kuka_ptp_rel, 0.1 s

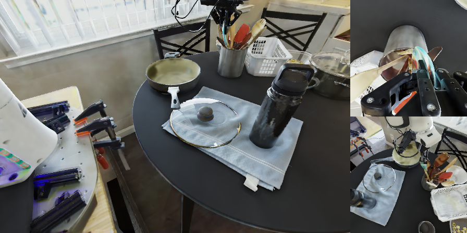R joints 5 52 13 -73 -11 139 -5, 792 200 233, 24 9 -97, -41 91 -2, 11. Camera 210 -402 481, 33 65 -69, 87 -49 -4

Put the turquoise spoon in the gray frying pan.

PTP_REL {A1 -0.25, A2 -2.11, A3 0.19, A4 -2.24, A5 0.16, A6 0.10, A7 0.17}
GRIP(0.0)
